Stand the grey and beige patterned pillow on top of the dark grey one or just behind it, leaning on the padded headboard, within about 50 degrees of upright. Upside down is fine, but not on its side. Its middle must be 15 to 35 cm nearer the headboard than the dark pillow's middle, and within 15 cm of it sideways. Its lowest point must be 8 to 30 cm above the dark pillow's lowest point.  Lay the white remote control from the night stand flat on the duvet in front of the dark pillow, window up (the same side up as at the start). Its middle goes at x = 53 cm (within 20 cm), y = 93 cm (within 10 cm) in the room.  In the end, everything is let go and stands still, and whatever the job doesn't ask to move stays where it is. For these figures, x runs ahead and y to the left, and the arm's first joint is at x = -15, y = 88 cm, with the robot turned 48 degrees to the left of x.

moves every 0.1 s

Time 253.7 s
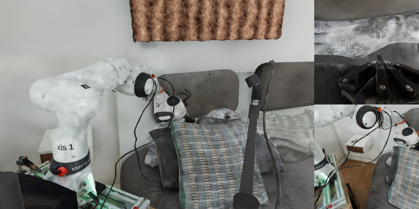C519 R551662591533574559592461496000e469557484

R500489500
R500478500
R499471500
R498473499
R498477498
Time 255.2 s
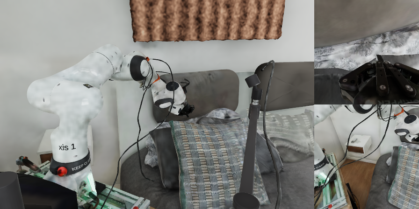C519 R550642596533574559592461497000e465543486

hold
hold
hold
hold
R500503500
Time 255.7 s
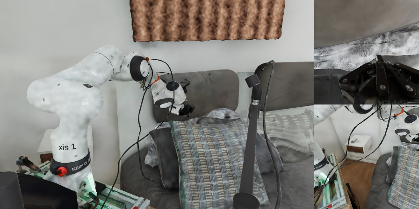C519 R550642597533574559592461497000e465544486

R499506500
R500508500
R501506501
R501506501
R501506500
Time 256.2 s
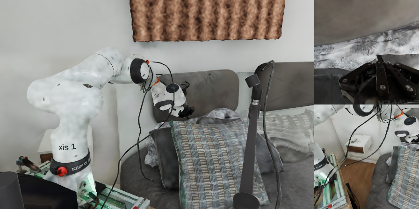C519 R550646596533574559592461497000e465547487

R500507500
R500506501
R501506501
R501506500
R501507500
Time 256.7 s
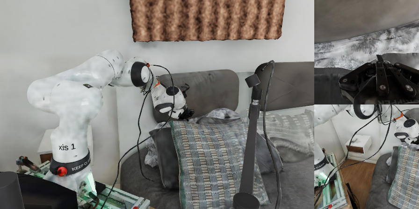C519 R550650596533574558592461497000e465550487

R501506501
R501506501
R501506501
R501506501
R501507501
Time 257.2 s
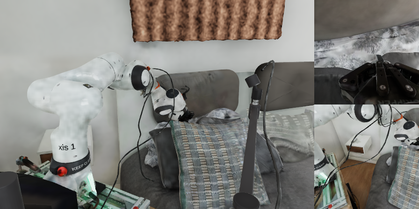C519 R550653596533574559592461497000e465554487

R501507500
R501506500
R500505501
R500506501
R501507500
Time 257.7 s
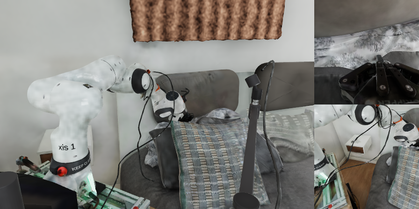C519 R549657596533574559592461497000e465557486

R501507500
R501506501
R501506501
R501506501
R501506500
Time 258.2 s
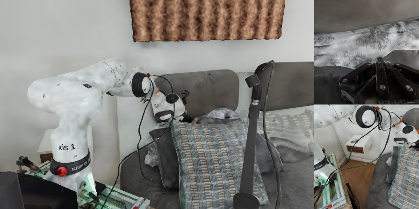C519 R549661596533574559592461497000e466561486

R501506500
R501507500
R501507501
R501506501
R501506501
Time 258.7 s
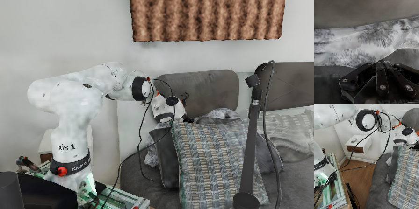C519 R549664596533574559592461497000e465565486

R501506500
R501507500
R500500500
R500500500
hold
